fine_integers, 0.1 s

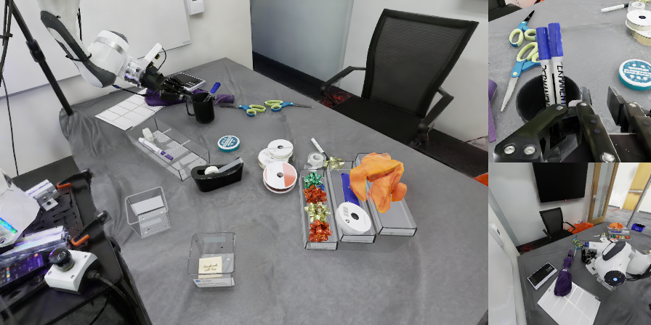R 610 163 141, 66 -56 -49, -67 -74 -5, 25. Camera 267 -737 620, 40 64 -66, 82 -57 -7
60950,16321,14081,22889,-9223,13680,2472

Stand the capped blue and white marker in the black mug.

55537,13923,14600,24660,-10563,10540,2369
